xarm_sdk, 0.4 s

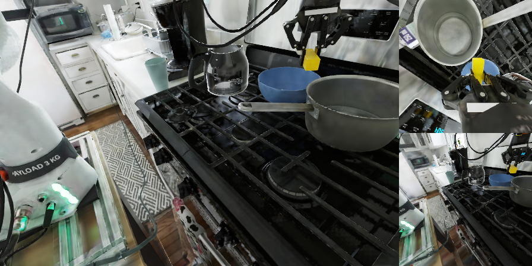R 620 -193 173, 2 -1 -100, -70 71 -2, 27. Camera 152 -463 356, 36 70 -61, 83 -54 -13
arm.set_servo_cartesian([620.5, -193.1, 173.0, -178.7, 0.4, -135.3])
arm.set_gripper_position(259)

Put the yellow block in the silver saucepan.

arm.set_servo_cartesian([611.8, -251.4, 179.5, -180.3, 0.2, -133.5])
arm.set_gripper_position(4)
